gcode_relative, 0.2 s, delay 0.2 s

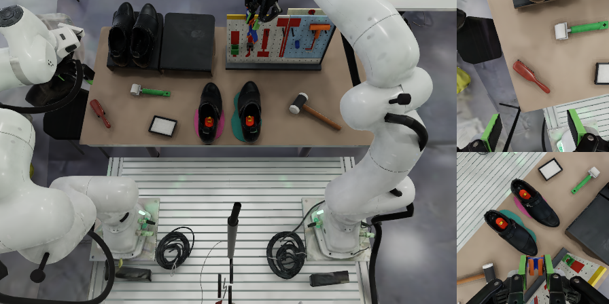R 500 -68 393, -25 33 -91, 74 67 4, 20. L 382 506 261, 17 -3 -98, -17 -98 0, 81. Camera -262 12 1175, 39 0 -92, 0 -100 0

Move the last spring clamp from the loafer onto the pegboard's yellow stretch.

T1 G91 G1 X20.1 Y-10.6 Z4.0 A0.4 B0.2 C-5.0 S0.0
